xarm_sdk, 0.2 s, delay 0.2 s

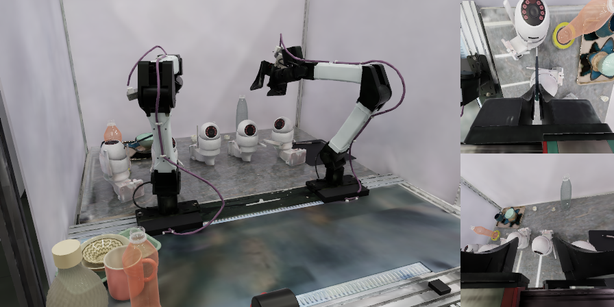R 334 -152 317, 91 30 -28, 19 -91 -36, 86. L 234 302 215, 15 56 -82, 99 -10 11, 7. Camera -951 423 584, 88 -30 -37, -32 -95 0
right.set_servo_cartesian([333.8, -151.9, 316.7, -127.6, -62.6, -37.6])
right.set_gripper_position(850)
left.set_servo_cartesian([233.6, 302.1, 215.3, 172.3, -34.4, 88.6])
left.set_gripper_position(66)

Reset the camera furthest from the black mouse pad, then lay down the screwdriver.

right.set_servo_cartesian([333.9, -151.9, 316.9, -127.5, -62.7, -37.7])
left.set_servo_cartesian([231.9, 311.4, 208.9, 172.3, -34.3, 88.7])
left.set_gripper_position(0)
